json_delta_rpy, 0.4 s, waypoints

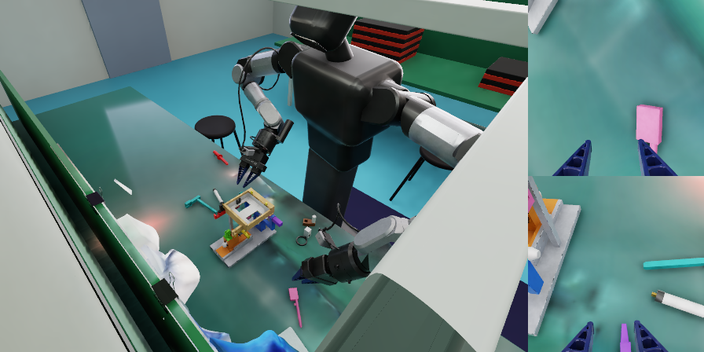R 292 -148 104, 77 30 -56, 35 -94 -3, 31. L 330 298 85, 38 -50 -78, -74 34 -58, 36. Camera 644 618 871, -39 -65 -65, -86 51 0

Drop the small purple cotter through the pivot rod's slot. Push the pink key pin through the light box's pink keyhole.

{"right": {"position": {"x": -23.9, "y": -18.1, "z": -59.2}, "rotation": {"roll": 2.2, "pitch": -8.6, "yaw": 0.2}, "grip": 0.31}, "left": {"position": {"x": 24.4, "y": 43.3, "z": -3.2}, "rotation": {"roll": 9.4, "pitch": 14.5, "yaw": 0.2}}}
